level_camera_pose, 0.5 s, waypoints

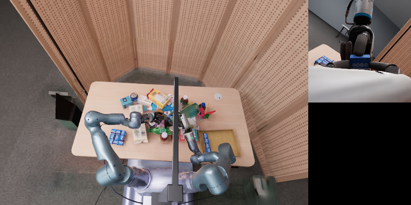R 111 1014 479, -99 -10 4, 10 -61 79, 31, tips -26 95 111, -45 125 133, -46 75 91, -54 66 72, -70 68 55. L 98 1015 479, 99 11 -4, -6 78 62, 32, tips -4 93 118, 12 124 139, 18 75 88, 38 80 89, 57 85 83. Camera 1308, 0 86 51, 100 -1 0
R528754370401490504510439579031t500500500i500500500m500500500r500500500l500500500 L525754370599511496494578562032t500500500i500500500m500500500r500500500l500500500

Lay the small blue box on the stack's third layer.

R528753370401489504510439579050t498497504i499505501 L524754370599510496495578562012
